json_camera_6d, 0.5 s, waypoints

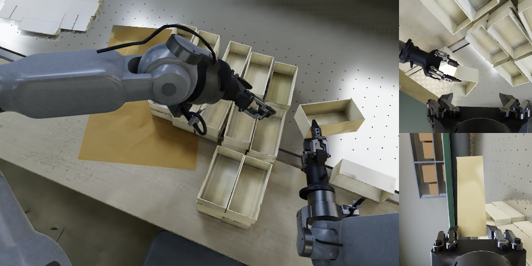R 292 -10 856, 9 -82 57, -6 56 82, 52. L 139 -74 727, 66 10 74, -50 -68 53, 89. Camera 967, 0 -43 -90
{"right": {"position": [0.292, -0.010, 0.856], "rotation": [0.994, 0.106, 0.002, -0.062, 0.565, 0.823], "gripper": 0.052}, "left": {"position": [0.139, -0.074, 0.727], "rotation": [-0.565, 0.722, 0.400, -0.496, -0.684, 0.535], "gripper": 0.089}}

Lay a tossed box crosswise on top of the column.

{"right": {"position": [0.198, -0.011, 0.807], "rotation": [0.965, -0.251, -0.080, 0.203, 0.515, 0.833], "gripper": 0.048}, "left": {"position": [0.190, -0.085, 0.760], "rotation": [-0.640, 0.677, 0.363, -0.432, -0.708, 0.559], "gripper": 0.089}}
